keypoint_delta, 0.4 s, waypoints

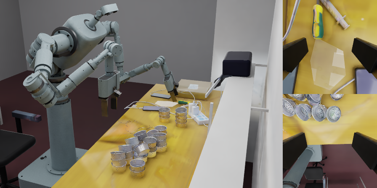R -152 590 1393, -3 100 1, -35 0 -94, 88. L 247 816 2173, 35 93 8, -20 15 -97, 88. Camera 887, 0 34 94, 100 0 0

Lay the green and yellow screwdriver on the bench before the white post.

R499502502499500499499500499 L485535512547485507545468504
